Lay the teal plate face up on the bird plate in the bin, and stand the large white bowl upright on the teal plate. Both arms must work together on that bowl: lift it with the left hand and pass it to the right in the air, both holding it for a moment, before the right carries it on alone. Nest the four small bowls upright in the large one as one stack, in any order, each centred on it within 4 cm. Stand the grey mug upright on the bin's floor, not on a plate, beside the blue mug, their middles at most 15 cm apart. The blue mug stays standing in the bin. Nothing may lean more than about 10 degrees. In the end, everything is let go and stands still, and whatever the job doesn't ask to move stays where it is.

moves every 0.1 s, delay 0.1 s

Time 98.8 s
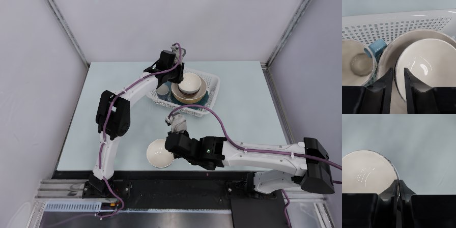C560 R502676321462567564589509545004 L512682413548558566586485451019

R506468527501494506497 L494467493
R504467528501494507497 L492457490
R505464535501494507497 L490449487
R502461531502495509497 L492453490
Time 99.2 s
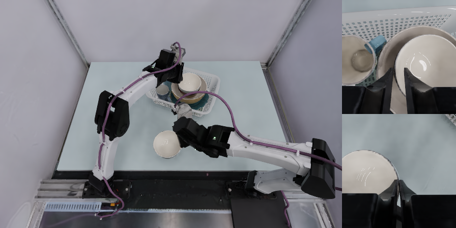C560 R508675330464569563589507544004 L511679411547560565586485451019

R497457532503494510497 L488461490
R495457534503492510497 L482474489
R497457539503492510497 L477483486
R496462536504494509497 L477490488
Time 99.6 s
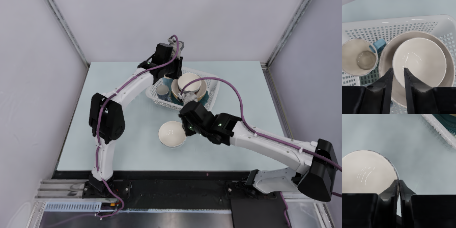C560 R513671340463569562590508543004 L509668408548556567586485451019

R496467535503493508497 L476491489
R495468535503492507497 L476492488
R496465542503492508497 L474494484
R496464538505494508497 L479492487
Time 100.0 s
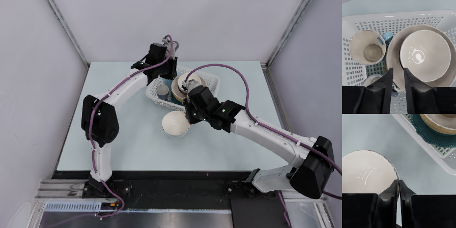C560 R517668351463570561590509543004 L503667406546558568587486452019

R496464537505494508497 L478490488
R496465537505493508497 L477490488
R497463543505493508497 L473494485
R498465539505494508497 L478493489
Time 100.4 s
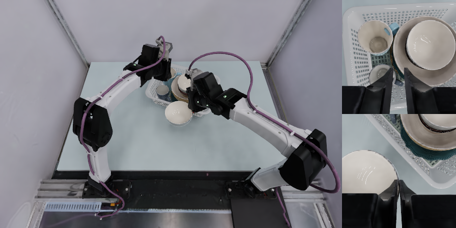C560 R520666362463570561590510543004 L496666402546559567587486453019

R500465538505494507497 L480490489
R499464537505492507497 L481490487
R500463543505492508497 L479493483
R499466537506493508497 L482493486
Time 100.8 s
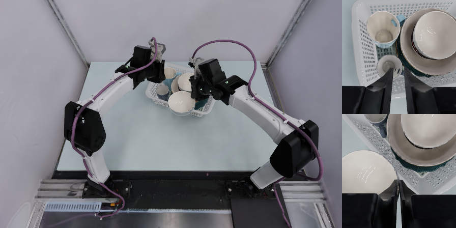C560 R523663373463570561590511543004 L489665399545559567587486453019

R501467537506494507497 L485491488
R500466536505493506497 L489491488
R500462543506492507497 L489494486
R499464536506493507497 L490495488
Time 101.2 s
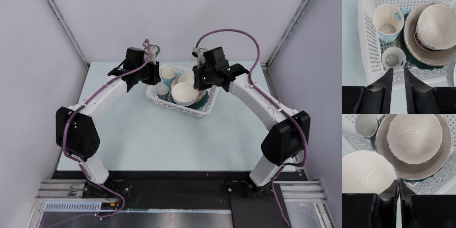C560 R526661385463570561590511543004 L484663395546558567587486453019

R505467536506494507497 L502494491
R504468534505493506497 L515495493
R504464541505493506497 L525497493
R501467534505493506497 L524497495
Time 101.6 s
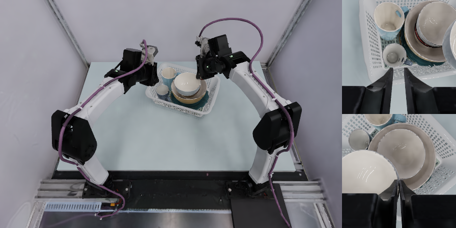C560 R530658397462570561590511543004 L483662393546558567587486452019

R504476531505494506497 L524496497
R503485525504494506497 L520496502
R501487526504493506497 L519496504499497499500
R500486527505493506497 L519500503498497499500
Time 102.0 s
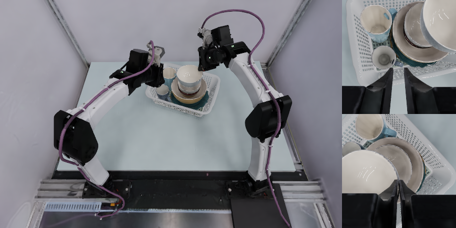C560 R533658407462570561590511543004 L490661391549557567585487449019

R498481519506494506497 L513504503497497499500
R496481510506494506497 L511505503497497499500
R493481504507494507497 L509504504497497499500
R492482504507494507497 L511503503497498499500
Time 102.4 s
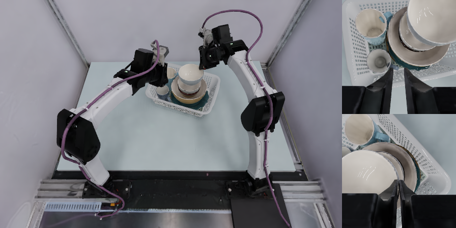C560 R535662412463571559590512543004 L494660391548556567586486450019

R492485504507494507497 L512503502497499500500
R492482504508494507497 L511504502497499500500
R491478506509494508497 L509505502497498500500
R492476506510495508497 L508506501496498500500
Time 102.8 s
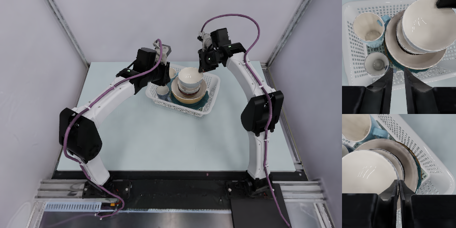C560 R535667412463573557590512543004 L496659392548556568585487450019

R492472507511495508497 L508506501496498500500
R492469506511495508497 L507506501496498500500
R492463506511495508497 L505506500496499500500
R492458506512495508497 L504507500496499500500
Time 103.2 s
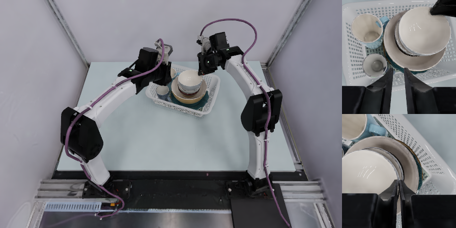C560 R535671412463574556589513543004 L497659392548556568586487450019

R492458505511495508497 L503507500496499500500
R493459505511495508497 L503507500496499500500
R493459504511495508497 L503506500497499500500
R493460504511495507497 L502505499
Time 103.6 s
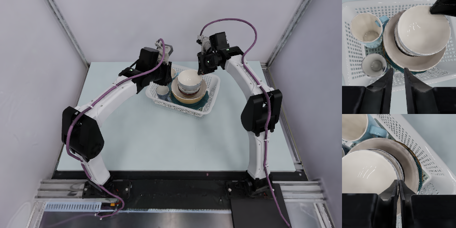C560 R534671412461573557589513544004 L498660392548557567586486451019

R495465503509496506497 L501502499
R496476502506497504497
R497491502502498502497
R499502502
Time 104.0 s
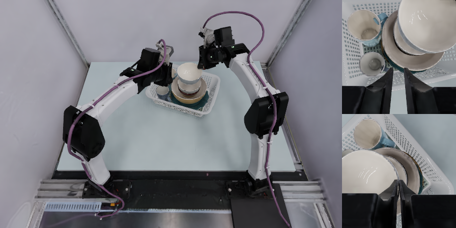C560 R533660413455565562587514548004 L498661392548558566586485452019

R500505502
R501507502
R501509502
R501510501
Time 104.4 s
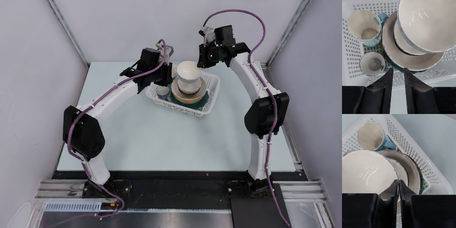C560 R532658413454563562586514549004 L498661392547558566586485452019

R501512501497501499497
R501513500497501499497
R501513500497501499497
R501510499
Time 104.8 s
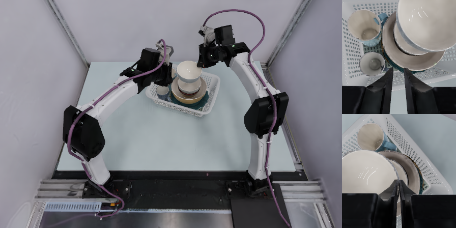C560 R532659414454563562586514549004 L498661392547558566586485452019

R502506499
R502505499
R502505498
R503517499
R505527500
